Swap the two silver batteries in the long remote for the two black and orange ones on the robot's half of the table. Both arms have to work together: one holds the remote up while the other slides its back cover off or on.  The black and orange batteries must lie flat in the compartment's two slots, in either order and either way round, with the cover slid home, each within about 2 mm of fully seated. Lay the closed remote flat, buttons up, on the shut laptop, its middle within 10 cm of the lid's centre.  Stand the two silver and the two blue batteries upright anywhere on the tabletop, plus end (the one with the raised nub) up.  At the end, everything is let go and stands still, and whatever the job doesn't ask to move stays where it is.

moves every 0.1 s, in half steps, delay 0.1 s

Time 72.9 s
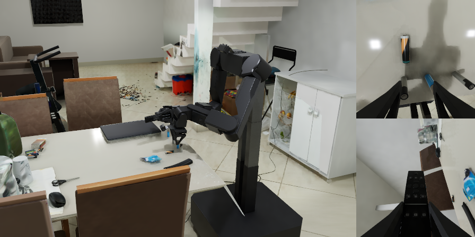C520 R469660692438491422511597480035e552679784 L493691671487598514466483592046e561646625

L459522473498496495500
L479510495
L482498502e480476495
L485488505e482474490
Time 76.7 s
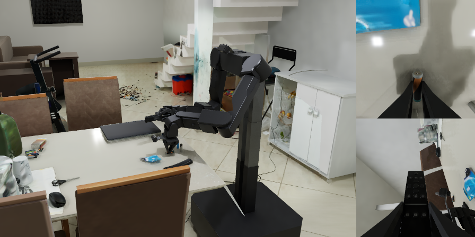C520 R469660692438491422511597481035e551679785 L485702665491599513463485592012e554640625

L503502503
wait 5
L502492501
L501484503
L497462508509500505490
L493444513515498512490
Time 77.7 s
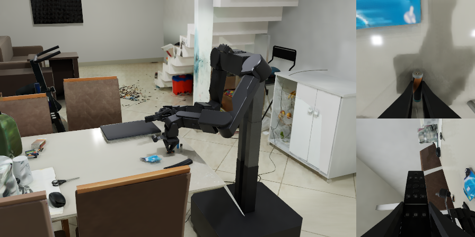C520 R469660692438491422511597481035e551679785 L486701666491599514463484591012e555640624

L492420516529490525490
L493410521539486533490
L496406528548484538490e579544488
L495404532552482540490
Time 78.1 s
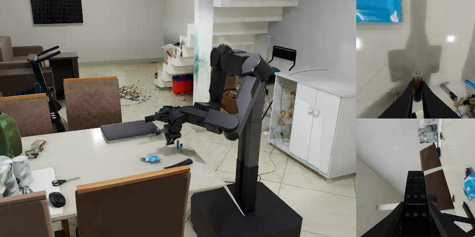C520 R469660692438491422511597481035e551679785 L485688670474591533460459582012e564645622

L494402530549480541490
L494406528547482540490
L494408534549484541490
L492406540552484540490
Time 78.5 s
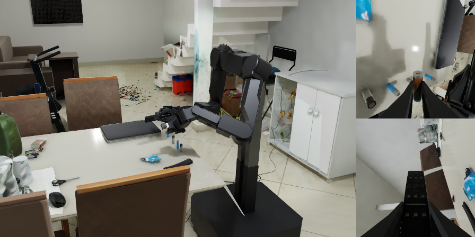C520 R469660692438491422511597481035e551679785 L484673675447565555465425556012e579656626

L494422536542486532490
L492438529529488525490
L488460528516494516490
L487476525507498509490e490518535
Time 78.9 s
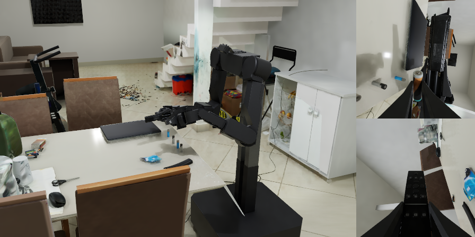C520 R469660692438491422511597481035e551679785 L484662681432539562477408532012e586667637

L486486521e485510524
L487490519
L490494511
L490496509
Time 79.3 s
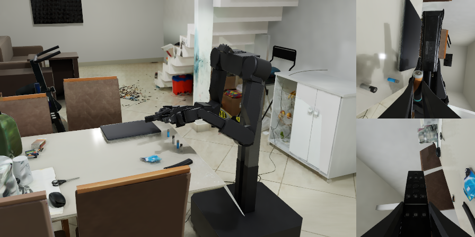C520 R469660692438491422511597481035e551679785 L482661685431535563479407529012e585669642

L493494508
L494494506
L495494502
L493494502
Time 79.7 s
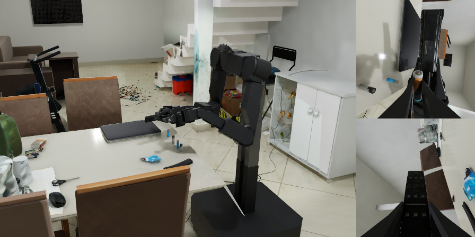C520 R469660692438491422511597481035e551679785 L482660686431535563479407529012e585669642

L493494502
L493494502
L493494502
L496498501
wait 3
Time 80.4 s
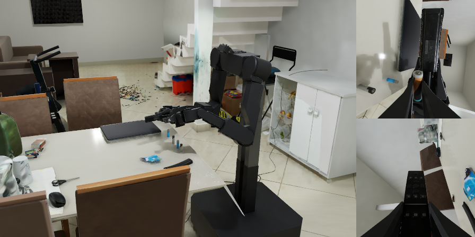C520 R469660692438491422511597481035e551679785 L482661686431535563479407529012e585669643

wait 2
L497496501
L497496503
L496494505
L496494505
L493494508
L492494510
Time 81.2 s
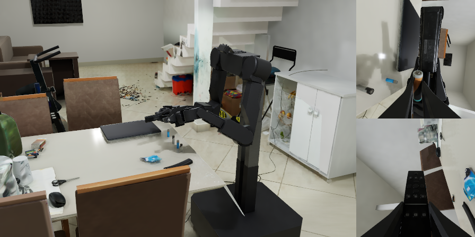C520 R469660692438491422511597481035e551679785 L481661687431535563479407529012e584670643

L491496514
L492500512
L491502514
L493502514
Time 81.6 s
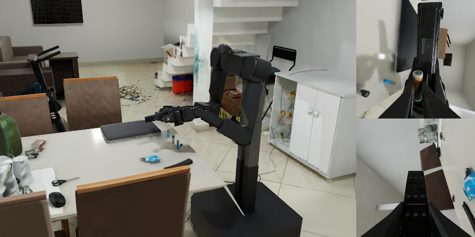C520 R469660692438491422511597481035e551679785 L480660690431535563480407529012e582670644

L493500513
L494502511
L496502511
L496502511
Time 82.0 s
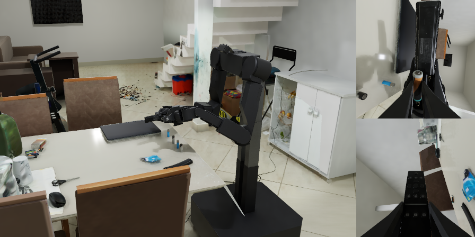C520 R469660693438492422511598481035e551679785 L479661691430535563479407529012e581670645

L497500509
L497500508
L501500509
L503500510
L506498513
L512496515
L517496519500504500490
L520494522503508499490
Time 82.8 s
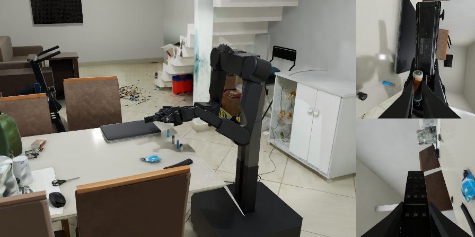C520 R469661693438492422511598481035e551679786 L479661691430536562478407529012e581670646

L516492521503514499490
L512494519503518499490
L509500518503520497490
L503502520503524497490
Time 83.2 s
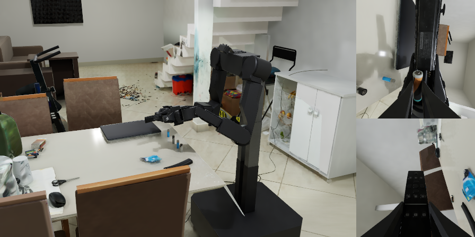C520 R469660693438492422511598481035e551679786 L480661692434536566479407530012e581669644

R500504500 L503504520502526494490
L503504522503526492490
L503504522504524495490
R501504498 L503504522504524495490
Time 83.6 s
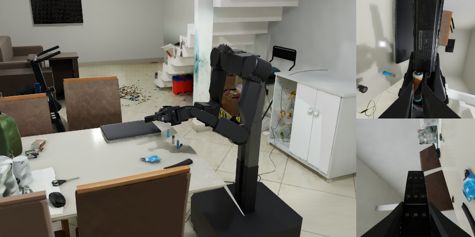C520 R469660693438492422511598481035e551679786 L480661693446536576481407531012e576666640

R501504498 L503506522502520494490
R501504498 L501506522501516496490
R503504497 L501504522503510497490
R504502495 L503504520503508497490
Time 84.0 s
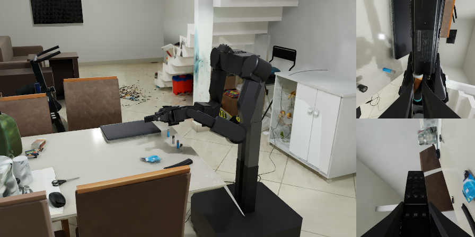C520 R468660693437492423511598481035e551679786 L479661694454537581483407532012e573663638

R506500496 L504502518503506499490
R506500496 L504502518
R506500496 L505502517
R506500496 L505500515
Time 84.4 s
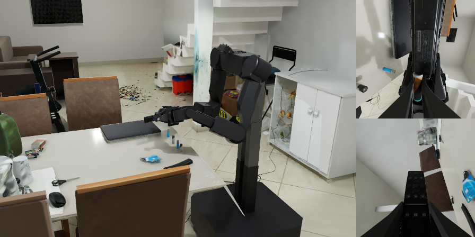C520 R468660693437492423511598481035e551679786 L479661695455537582483407532012e572663638

R506500496 L505500510
R506500496 L505498504
R506500496 L506498502
R503500497 L504498501
L504498501
L503498503
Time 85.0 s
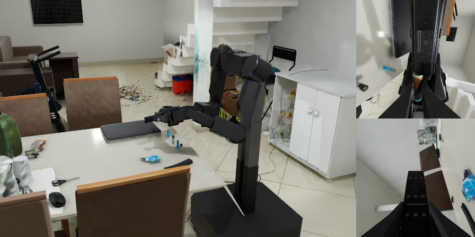C520 R469660693438492422511598481035e551679786 L479661694456536582483407532012e572663638

L503498503
L501498503
L501498503
L501498503
L501498503
L501496503
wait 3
L501498503500500500516
L501500503500500500516
